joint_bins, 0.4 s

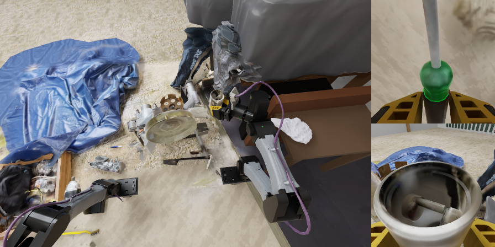R joints 0 43 38 -15 -47 -14, 250 -189 473, 64 73 -23, 75 -66 -1, 55. L joints 159 118 59 -27 -13 51, -331 397 139, -16 -18 -97, 93 30 -21, 23. Camera -173 -31 1107, 47 -3 -88, -11 -99 -2

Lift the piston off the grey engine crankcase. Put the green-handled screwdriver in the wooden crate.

128 128 128 128 128 128 38 103 124 146 110 132 106 0
